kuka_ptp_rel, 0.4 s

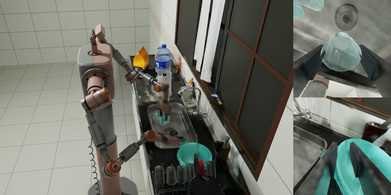R joints 116 -41 -134 -108 3 37 37, 525 -342 251, 91 22 -36, 32 -91 27, 20. L joints -129 -108 153 -60 -29 93 -90, 469 11 162, -4 -2 -100, 46 -89 0, 54. Camera 111 -1550 1445, 12 82 -56, 99 -14 0

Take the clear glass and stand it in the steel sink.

R: PTP_REL {A1 0.06, A2 -1.36, A3 -0.41, A4 1.97, A5 -1.09, A6 -1.00, A7 0.09}
R: GRIP(20.2)
L: PTP_REL {A1 1.40, A2 1.77, A3 0.27, A4 -0.93, A5 0.45, A6 -1.13, A7 0.52}
L: GRIP(49.2)
